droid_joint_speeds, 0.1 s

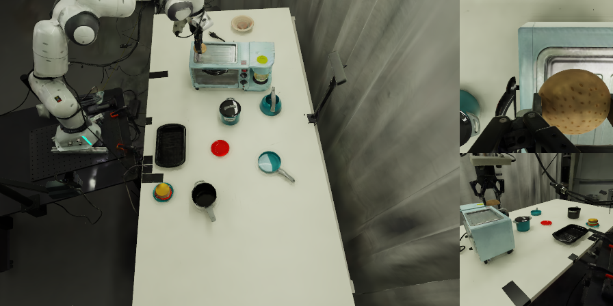R joints 26 27 -11 -90 5 118 32, 658 198 279, 0 0 -100, 31 95 1, 61. Camera 474 -960 1403, 12 43 -89, 96 -29 -1

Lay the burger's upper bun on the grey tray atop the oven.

[0.00, 0.00, -0.02, 0.00, 0.02, 0.01, -0.03, 0.76]
